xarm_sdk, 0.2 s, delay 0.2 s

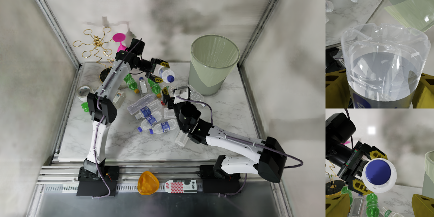R 302 -63 334, 97 23 2, 23 -97 0, 63. L 431 -34 277, -8 -91 -40, 62 -36 70, 58. Camera -166 -6 965, 50 -1 -87, -1 -100 1
right.set_servo_cartesian([302.3, -63.1, 333.6, 2.9, -88.8, -169.8])
right.set_gripper_position(576)
left.set_servo_cartesian([431.1, -34.4, 276.8, 119.5, 36.4, 13.4])
left.set_gripper_position(534)

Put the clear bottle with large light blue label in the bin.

right.set_servo_cartesian([328.0, -54.5, 340.0, -0.4, -88.7, -166.3])
right.set_gripper_position(564)
left.set_servo_cartesian([431.3, -34.9, 274.7, 119.8, 36.4, 13.6])
left.set_gripper_position(442)
